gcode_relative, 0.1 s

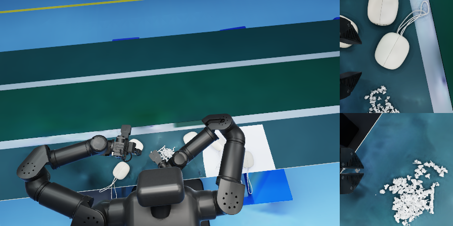R 159 -37 50, -1 -1 -100, 58 -82 0, 8. L 287 163 128, 0 0 -100, -20 -98 0, 53. Camera 51 -48 1270, 37 -2 -93, -11 -99 -2

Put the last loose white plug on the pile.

T1 G91 G1 X14.7 Y0.2 Z0.2 A-0.2 B-0.1 C-1.4 S0.0
T2 G91 G1 X0.0 Y0.0 Z0.0 A0.0 B0.0 C0.0 S53.4
